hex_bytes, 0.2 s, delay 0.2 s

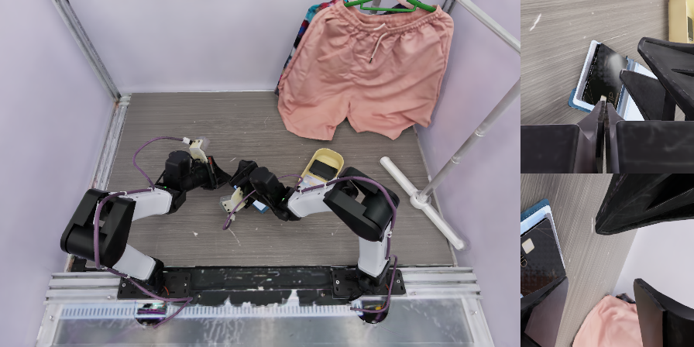R -63 876 509, -63 47 62, -34 -88 33, 64. L -119 875 492, 66 43 61, 73 -58 -36, 0. Camera 949, -1 87 50, 100 2 0

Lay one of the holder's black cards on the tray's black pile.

7FF7F87FE800800800499800800800800800800FFF
